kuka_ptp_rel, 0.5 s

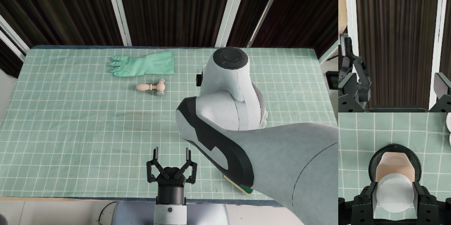R joints 15 2 2 -135 0 137 -34, 480 -100 183, -1 0 -100, 10 -99 0, 37. L joints -24 8 -41 -164 114 89 -34, 364 9 207, 100 5 0, -5 100 0, 85. Camera 191 -7 873, 41 5 -91, 8 -100 -2

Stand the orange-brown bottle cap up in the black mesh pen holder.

R: PTP_REL {A1 -0.14, A2 1.74, A3 0.10, A4 -0.64, A5 -0.13, A6 2.41, A7 0.06}
R: GRIP(0.0)
L: PTP_REL {A1 -0.49, A2 -0.91, A3 -0.77, A4 -0.37, A5 -1.40, A6 0.38, A7 0.11}
L: GRIP(84.6)
